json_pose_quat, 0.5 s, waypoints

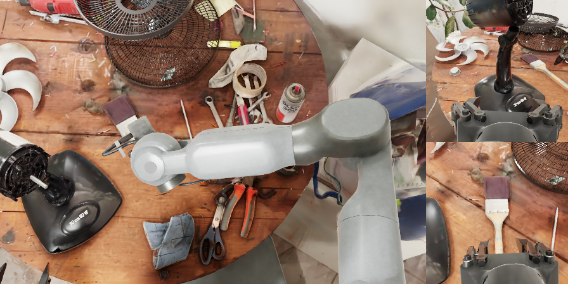R 504 31 86, 37 12 -92, 30 -95 0, 50. L 291 322 202, 78 -24 -58, -27 -96 3, 89. Camera 162 -40 1202, 27 -8 -96, -28 -96 0
{"right": {"position": [0.504, 0.031, 0.086], "rotation": [0.031, -0.969, -0.149, -0.195], "gripper": 0.050}, "left": {"position": [0.291, 0.322, 0.202], "rotation": [0.078, 0.880, -0.116, 0.453], "gripper": 0.089}}

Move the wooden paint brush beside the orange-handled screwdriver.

{"right": {"position": [0.507, 0.041, 0.079], "rotation": [0.032, -0.970, -0.145, -0.192], "gripper": 0.049}}
